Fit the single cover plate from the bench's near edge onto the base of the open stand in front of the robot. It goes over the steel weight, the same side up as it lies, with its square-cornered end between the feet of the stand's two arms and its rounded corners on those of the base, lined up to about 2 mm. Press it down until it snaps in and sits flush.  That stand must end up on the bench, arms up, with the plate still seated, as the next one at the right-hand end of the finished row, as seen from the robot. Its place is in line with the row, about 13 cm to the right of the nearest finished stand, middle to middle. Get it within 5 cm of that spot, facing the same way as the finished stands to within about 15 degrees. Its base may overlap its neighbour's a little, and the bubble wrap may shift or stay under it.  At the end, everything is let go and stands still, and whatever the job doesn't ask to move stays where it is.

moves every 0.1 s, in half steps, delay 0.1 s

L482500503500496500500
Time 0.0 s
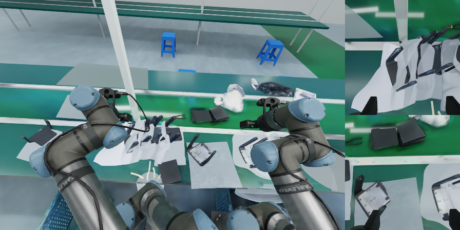C548 R599642360502588548600500494088 L437641368501588548600501497088

L434498506500486500500
L364496506500474500500
L301492494500462500500
L258494471500456500500
L240496440500450500500
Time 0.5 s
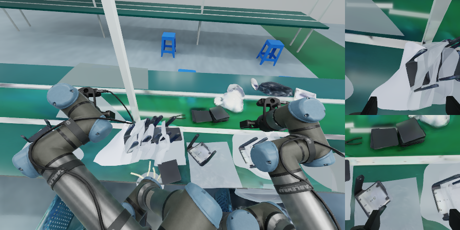C548 R599642360502588548600500494088 L411640368493588547599500515088

L244500411500452502500
L275502393500456502500
L321502397500464502500
L389500427502478500500
L450498465502490500500
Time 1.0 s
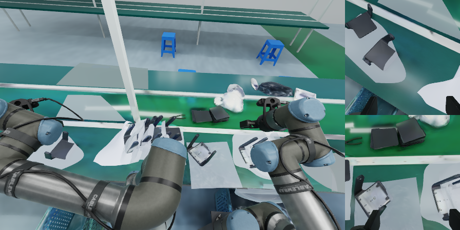C548 R599642360502588548600500494088 L361641348477588542588501547088

L488498493
hold
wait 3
R498502502
R490508507500502502500
R477516515500504504500
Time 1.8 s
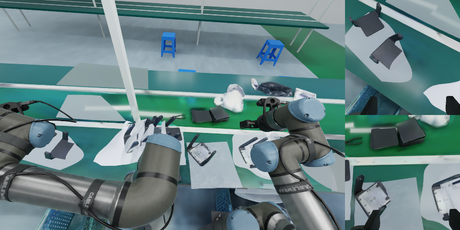C548 R599642360502588548600501494088 L357641345476588542587501550088

R463526522498506506500
R452534529498506508500
R440542534497508510500
R428550536497510510500
R416558535497512512500
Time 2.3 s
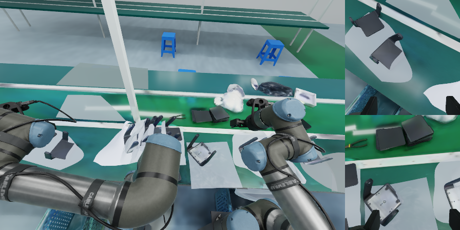C548 R589649366499588547599507489088 L357641345476588542587501550088

R406564532497514512500
R396570528497516514500
R385576523495516514500
R379582513495516516500
R374584504495518516500
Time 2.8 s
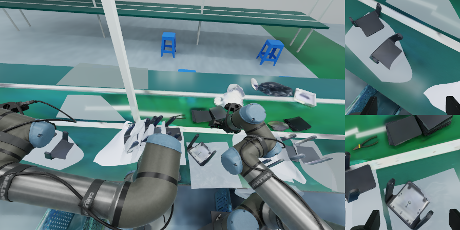C548 R566664372495589545596517477088 L357641345476588542587501550088

R371588492495520516500
R369590482493520516500
R370592470493518516500
R373592458493518516500
R379592447493520516500
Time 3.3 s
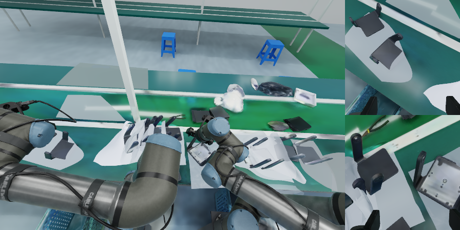C548 R536685369489590541588528462088 L357641345476588542587501550088

R386590439493520514500
R394588430493520514500
R403586424493518514500
R413582419493520514500
R425578416493518514500
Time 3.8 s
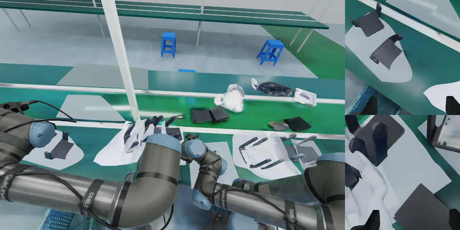C548 R511705353484591538577536447088 L357641345476588542587501550088

R435572416493518512500
R445568419493516512500
R453562423493516512500
R461556426493514512500
R470550432493514510500
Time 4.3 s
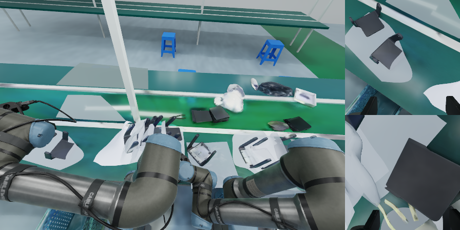C548 R497721335480591535565540435088 L357641345476588542587501550088

R476544437494512508500
R483538447496510506500
R487530455496508506500
R492524464496506504500
R494516474496506504500
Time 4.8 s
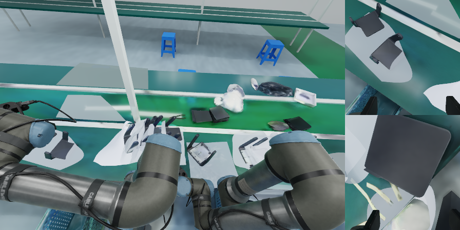C548 R493730322477591533556541428088 L357641345476588542587501550088

R497510484
R500504494
hold
hold
hold
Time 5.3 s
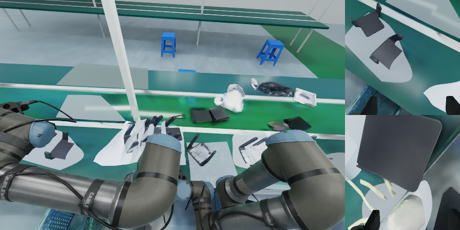C548 R492732319476591533554540426088 L357641345476588542587501550088

hold
R500504502506514502460
R500506506512528503460
R502506506516538505460
R502506506516538505467
R502506506516538505483
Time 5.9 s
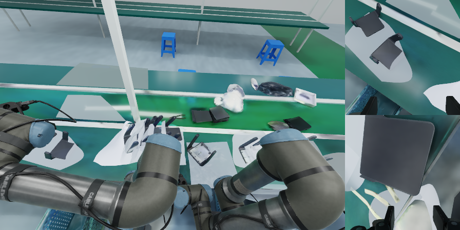C548 R492732320481588543540547422050 L357641345476588542587501550088

R500506506518538505491
R498502506518540505500
R498504504516540507500
R498504504516538507500
R500506504516538507500
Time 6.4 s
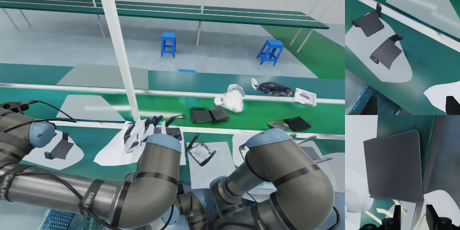C548 R493734321493580559513559421036 L357641345476588542587501550088

R498514502520526503500
R500522500520516501500
R500526496520508499500
R500522498518508501500
R498518502512504501500
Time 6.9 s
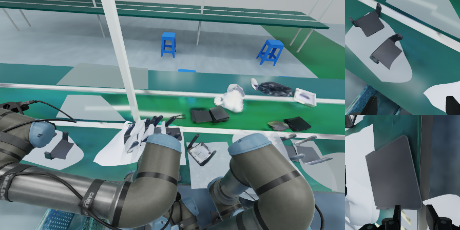C548 R493738321503570571498571430036 L357641345476588542587501550088

R498516508506502500500
R499514510
R501514512502502500500
R499510510
R500510508504500500500
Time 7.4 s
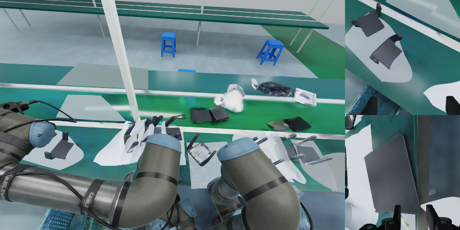C548 R493741323504567574497574433036 L357641345476588542587501550088

R500510508
R500510506
R500508506
R500506506
R500506506502502500500
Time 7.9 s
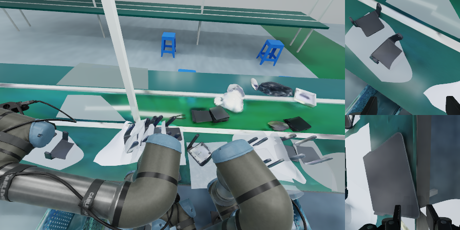C548 R493743325504566575497575434036 L357641345476588542587501550088

R500506506
R500504504
R498504504
R498504502
R500504504
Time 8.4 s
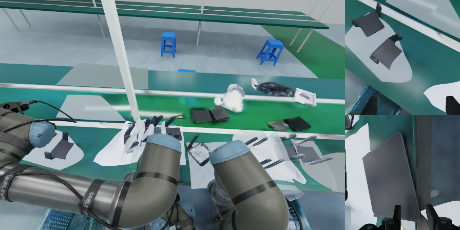C548 R493745326505565576497576435036 L357641345476588542587501550088

R500504504
R500504504502500500500
R500504504
R500504504
R500504504
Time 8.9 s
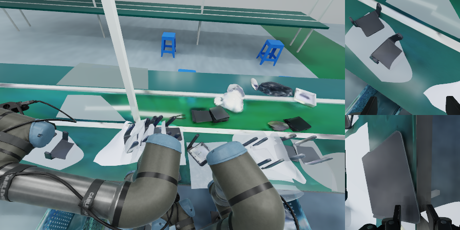C548 R493745327505565576497576435036 L357641345476588542587501550088

R500506504
R500504502
hold
hold
hold
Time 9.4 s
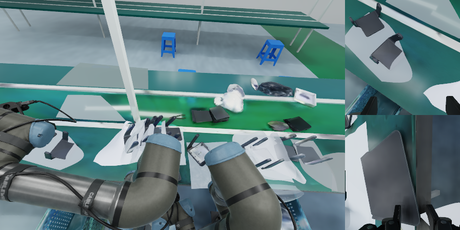C548 R493746327505565576497576435036 L357641345476588542587501550088

hold
R500498504
R500496506
R500484506
R498472502
R498460502
R498456502
R498470500
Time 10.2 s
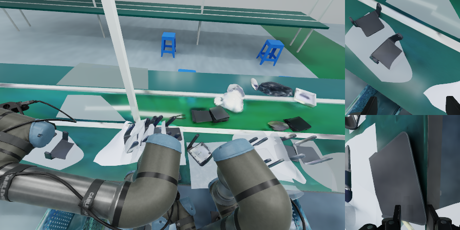C548 R494741328505565576497576436036 L357641345476588542587501550088

R498486500
hold
hold
hold
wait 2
R498494496502500500464
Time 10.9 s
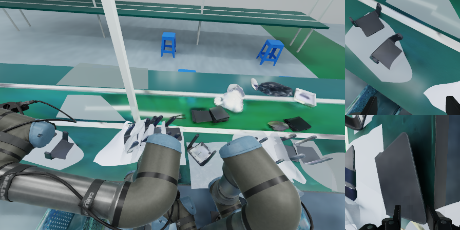C548 R494738328505565576497576435036 L357641345476588542587501550087

R498490494502500500464
R500480494500500500466
R500476498500500500483
R500464500500500500491
R500458502500500500492
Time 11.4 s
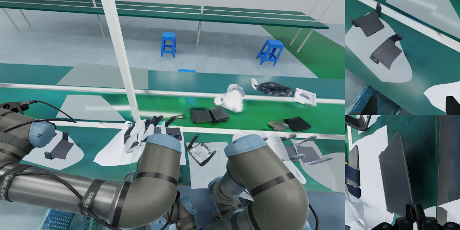C548 R493735328505564577497577436009 L357641345476588542587501550087

R511430513502498502492
R522412525504494500493
R538402540508490502494
R549410545510486499495
R557416553512484501500
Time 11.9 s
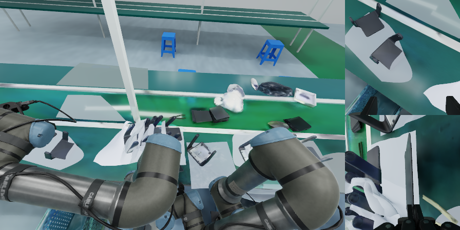C548 R498717333501561579499579439004 L357641345476588542587501550087

R555418553512482499500
R557420555512482501500
R555418555512480499497
R554420557510478501497
R550420559510476501497
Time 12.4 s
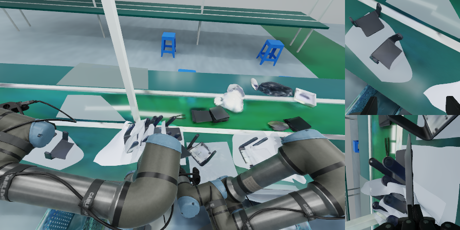C548 R510697345488554584507584447004 L357641345476588542587501550087

R550420561508472502497
R548420561506470500497
R530452538502480498497
R513482515502492498497
R500504498
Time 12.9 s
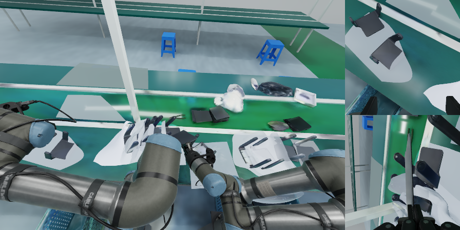C548 R519681357472550582516587453004 L357641345476588542587501550087

hold
hold
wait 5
R507504510
R513506519500496500497
R520508527
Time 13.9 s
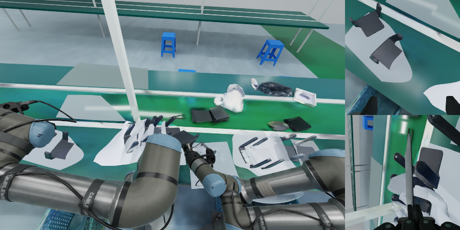C548 R520682358472549582516587453004 L357641345476588542587501550087

R520508525500494500497
R520508525500494500497
R520508525500492500497
R520508525500494500497
R515508519
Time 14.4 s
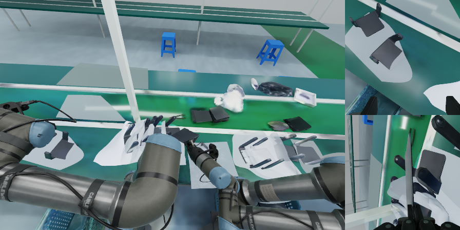C548 R524684364468549581518587454004 L357641345476588542587501550087

R515508519502496500497
R517506521502494500497
R520508525502492498497
R520508525500494498497
R518506525500494500497
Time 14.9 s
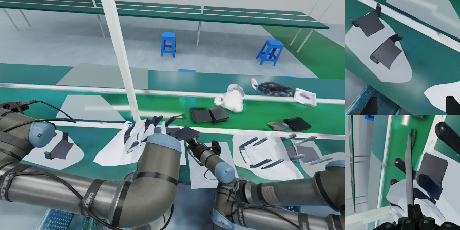C548 R529686369465549580521587456004 L357641345476588542587501550087

R520504527500494502497
R518504527500494500497
R513502521
R515502519502494500497
R519504519502490502497
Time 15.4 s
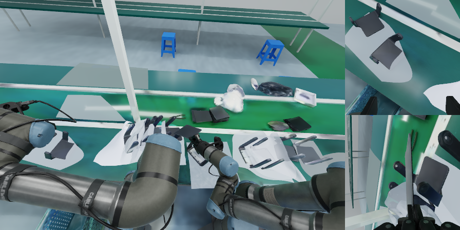C548 R533687374461549578523587456004 L357641345476588542587501550087

R523506523502486500497
R521504521502486500497
R521504521502488500497
R523504521502488500497
R517502517502492500497
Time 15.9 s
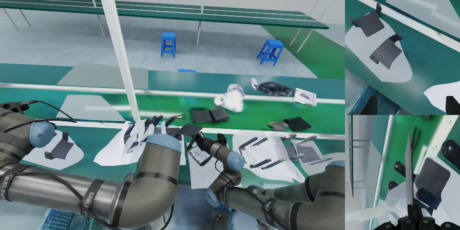C548 R538689378454549574527587460004 L357641345476588542587501550087

R519502511502486500497
R520502507502480500497
R530502506502474500497
R520500505502482500497
R522500503502482500497
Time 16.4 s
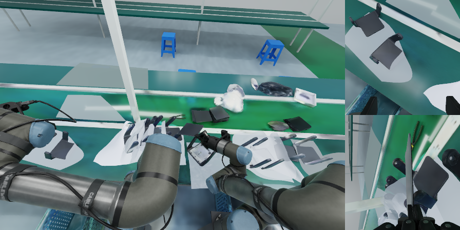C548 R543690380444548567533588465004 L357641345476588542587501550087

R522502503502478500497
R530504504504472500497
R528504502504472500497
R530504502504474498497
R530502502502474498497
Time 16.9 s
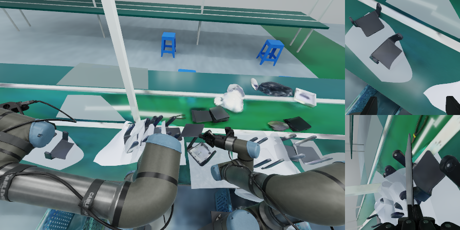C548 R548691381432547556539588473004 L357641345476588542587501550087

R530502502502472500497
R530502502504472500497
R530504502504472500497
R530504502504474498497
R532502502502472500497
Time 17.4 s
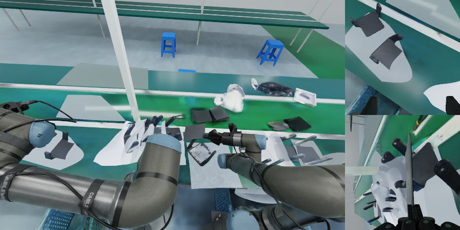C548 R555692381422547541545588484004 L357641345476588542587501550087

R530502502504474500497
R532502502504472500497
R530504502504472498497
R532502502504472500497
R530500502504474500497
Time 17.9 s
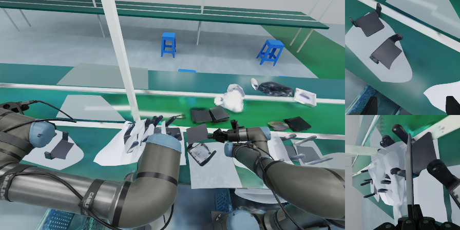C548 R562694381415547523548588496004 L357641345476588542587501550087

R532500502504474500497
R530502502504474498497
R530504502504474500497
R528504502502476500497
R526502502502478500497
